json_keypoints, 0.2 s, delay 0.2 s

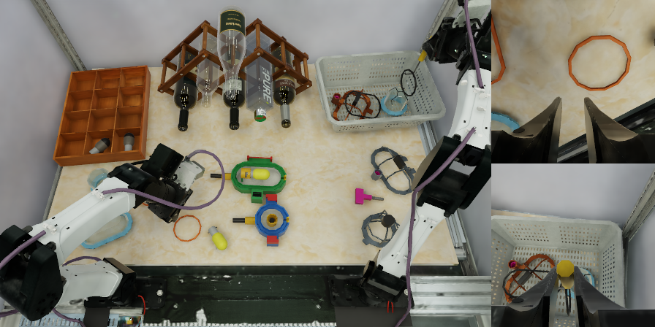R 558 -476 288, 92 19 -35, 17 -98 -8, 14. L 191 194 69, 22 -18 -96, -62 -79 1, 23. Camera -153 -37 957, 48 4 -87, 0 -100 -4
{"right": {"points": [448.0, -498.9, 330.0, 555.2, -459.7, 289.4, 561.0, -492.9, 286.8]}, "left": {"points": [165.3, 215.2, 183.7, 178.0, 176.9, 68.7, 204.4, 210.5, 68.4]}}

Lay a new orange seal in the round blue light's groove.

{"right": {"points": [480.4, -446.7, 341.7, 588.9, -421.5, 295.9, 593.8, -440.0, 301.9]}, "left": {"points": [166.8, 216.3, 184.0, 178.5, 180.5, 68.1, 204.1, 214.2, 68.0]}}
